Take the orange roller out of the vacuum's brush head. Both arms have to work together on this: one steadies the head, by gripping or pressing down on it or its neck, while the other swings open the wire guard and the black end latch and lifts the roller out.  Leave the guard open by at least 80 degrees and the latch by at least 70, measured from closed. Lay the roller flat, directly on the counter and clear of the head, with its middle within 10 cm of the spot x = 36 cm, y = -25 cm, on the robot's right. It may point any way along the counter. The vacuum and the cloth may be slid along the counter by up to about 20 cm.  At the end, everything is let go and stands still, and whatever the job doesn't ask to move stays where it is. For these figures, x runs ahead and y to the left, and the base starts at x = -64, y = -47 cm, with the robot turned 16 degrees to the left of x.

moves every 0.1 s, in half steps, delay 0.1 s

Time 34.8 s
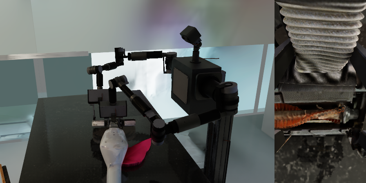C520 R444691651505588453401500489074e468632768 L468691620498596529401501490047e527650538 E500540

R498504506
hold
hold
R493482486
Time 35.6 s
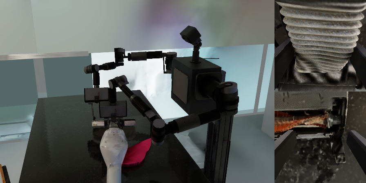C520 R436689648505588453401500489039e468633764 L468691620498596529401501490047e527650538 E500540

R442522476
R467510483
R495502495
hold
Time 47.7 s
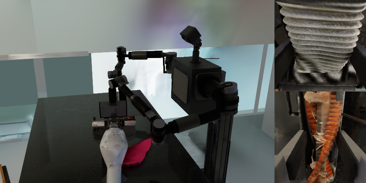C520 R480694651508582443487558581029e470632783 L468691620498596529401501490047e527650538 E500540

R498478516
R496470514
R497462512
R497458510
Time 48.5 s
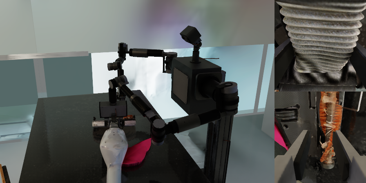C520 R479682655508582443487557581021e471626787 L468691620498596529401501490047e527650538 E500540

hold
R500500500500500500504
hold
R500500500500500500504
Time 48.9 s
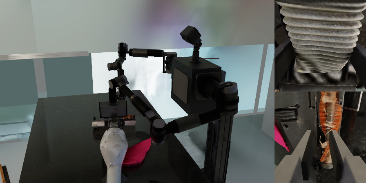C520 R479682655508582443487557581013e471626787 L468691620498596529401501490047e527650538 E500540

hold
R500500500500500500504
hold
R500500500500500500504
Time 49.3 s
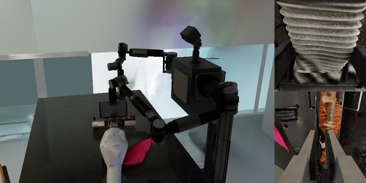C520 R479682655508582443487557581006e471626787 L468691620498596529401501490047e527650538 E500540

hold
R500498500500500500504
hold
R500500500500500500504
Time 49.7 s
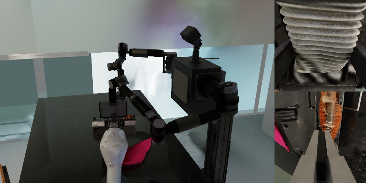C520 R479682655508582443487557581000e471626787 L468691620498596529401501490047e527650538 E500540

hold
R501506498500500500540
R502514499500502500540
R502518499500502500529
R504518501500500500511
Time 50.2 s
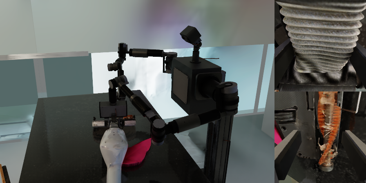C520 R479684655507582443488557581048e471627787 L468691620498596529401501490047e527650538 E500540

R502518501
R502518499501502498500
R505528491
R507536483
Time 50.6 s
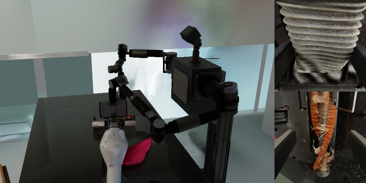C520 R479689655507582443489558581051e471629786 L468691620498596529401501490047e527650538 E500540

R507532481
R505526483
R503514490
R501504498
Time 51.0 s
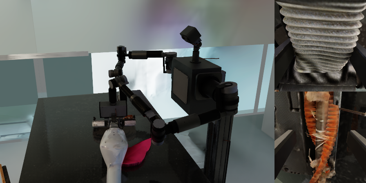C520 R480694651507582443489557581051e470632783 L468691620498596529401501490047e527650538 E500540

hold
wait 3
R503506495
R507510489
R506508493500498500491
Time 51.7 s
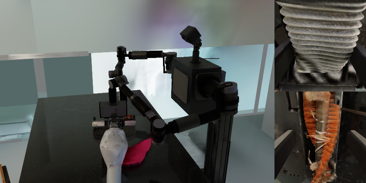C520 R481695650507582443489557581051e470632783 L468691620498596529401501490047e527650538 E500540

R502502499500498500491
R500500500500500500481
R500500500500500500481
R500500500500500500481
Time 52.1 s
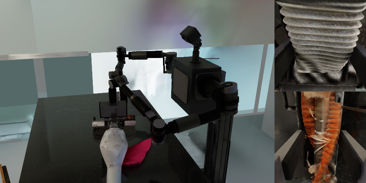C520 R481696650507582443489557581030e470633782 L468691620499596529401501490047e527650538 E500540

R501498498500500500481
R500500500500500500491
R500500500500500500491
R500500500500500500491
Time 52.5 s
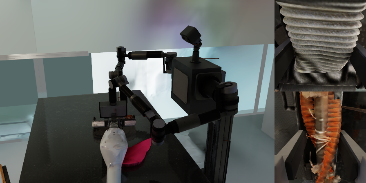C520 R481696650507582443489557581030e470633782 L468691620499596529401501490047e527650539 E500540

hold
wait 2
R499492504
R500486508
R497486510
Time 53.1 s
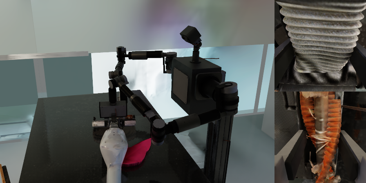C520 R482695651508582443489557581030e470632783 L468691620499596529401501490047e527650538 E500540

R497484510
R498480514
R497476518
R497474518
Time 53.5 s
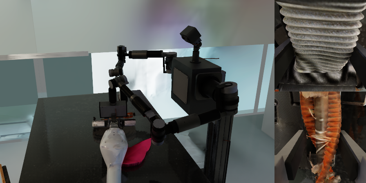C520 R481691653508582443489557581030e471630785 L468691620499596529401501490047e527650538 E500540

R498472516
R496466515
R496458514
R498474508
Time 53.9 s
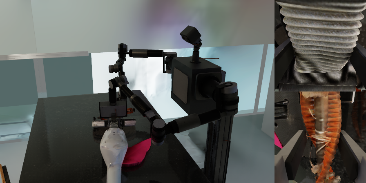C520 R481684657508582443489557581030e472627788 L468691620498596529401501490047e527650538 E500540

R498492501
hold
hold
R479496532507500504490 L500498500500500500532
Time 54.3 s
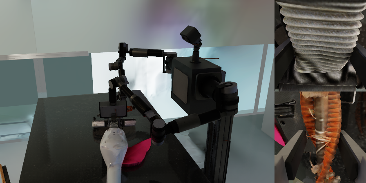C520 R481683657508582443489557581030e472625789 L468691620498596529401501490047e527650538 E500540

R457494561516502508490 L500498500500500500532
R444492570518504511490 L500500500500500500512
R445492568516504509490
R446492570516504509490
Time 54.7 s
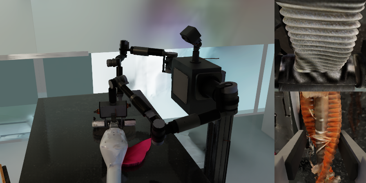C520 R471682671502589454487546588030e474621794 L468691620498596529401501490078e527650538 E500540

R446492570518504509490
R447514569518504509490 L503464490
R447536569518502509490 L503428480
R448548571518502509490 L500414475
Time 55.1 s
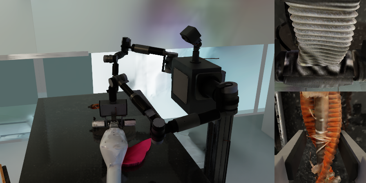C520 R460685685495594466485533593030e476617799 L469684618498596528400501491078e526646538 E500540

R448548571518504509490 L498416475
R448546571518504509490 L498416475
R448546569518504509490 L500414475
R471538540510502503490 L500450485
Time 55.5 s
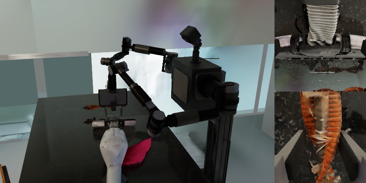C520 R448695700487597480486519597030e477618802 L469667613498596528400501490078e526638537 E500540

R493530511 L499484498
R499526502
R502526501
R502516501
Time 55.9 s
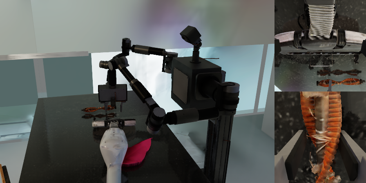C520 R447701702487597480486518597030e478620803 L469664612498596529400501490078e526635536 E500540

R501506502
R500500500
hold
R500498500500500500533
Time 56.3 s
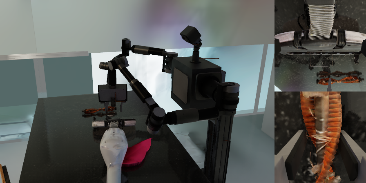C520 R447702702487597481486518597030e477621803 L469664612498596529400501490078e526635536 E500540

R500498500500500500533
R500500500500500500513
hold
hold
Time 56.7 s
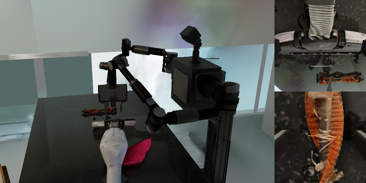C520 R447702702487597481486518597062e478620803 L469664612498596529400501490078e526635536 E500540

hold
R503470505
R508442510
R505428512
R505430514
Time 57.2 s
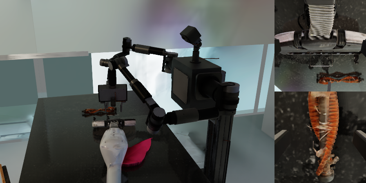C520 R449693704488597481486517598062e479617804 L469664612498596529400501490078e526635536 E500540

R505430514
R507428512
R504458507
R499488502
